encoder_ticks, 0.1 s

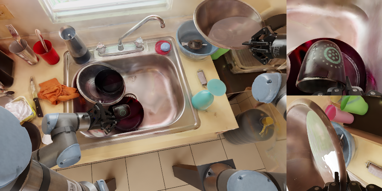R joints -104 -79 -131 -19 111 67, 473 -466 401, 68 20 -71, -68 -20 -70, 11. L joints -73 -111 -152 -16 47 -263, 350 85 106, 9 -69 -72, -98 -20 7, 9. Camera 146 -5 895, 36 -7 -93, -18 -98 0
868,1152,554,1828,3309,2814,11,1217,787,320,1863,2579,-940,9

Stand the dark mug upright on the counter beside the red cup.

937,1199,526,1821,3258,2878,0,1235,912,321,1723,2584,-910,0
